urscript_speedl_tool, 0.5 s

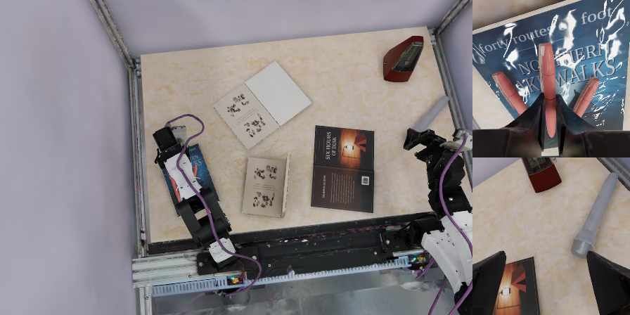R 581 1181 394, 17 29 94, 91 32 -26, 90. L -181 1333 319, -3 98 22, 99 1 11, 11. Camera 1370, 0 96 27, 100 0 0

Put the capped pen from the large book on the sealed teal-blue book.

speedl(in_tool([0.000, 0.000, 0.000, 0.00, 0.00, 0.00]), a=5) # right
rq_move(0) # right
speedl(in_tool([-0.001, 0.001, 0.002, 0.00, 0.01, 0.00]), a=5) # left
rq_move(255) # left
